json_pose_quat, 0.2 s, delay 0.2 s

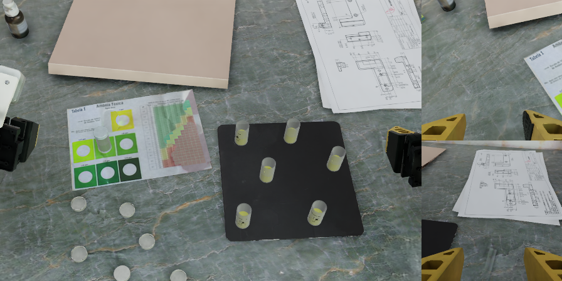R 311 -295 94, 89 14 -43, 16 -99 2, 48. L 334 291 75, 75 -7 -66, -23 -96 -16, 44. Camera -112 2 711, 55 -1 -83, 0 -100 1
{"right": {"position": [0.311, -0.295, 0.094], "rotation": [0.037, -0.842, -0.074, -0.533], "gripper": 0.048}, "left": {"position": [0.334, 0.291, 0.075], "rotation": [0.025, -0.900, 0.138, -0.412], "gripper": 0.044}}

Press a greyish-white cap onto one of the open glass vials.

{"right": {"position": [0.268, -0.254, 0.089], "rotation": [0.139, -0.822, -0.251, -0.492], "gripper": 0.047}, "left": {"position": [0.293, 0.264, 0.073], "rotation": [-0.068, -0.876, 0.291, -0.378], "gripper": 0.043}}
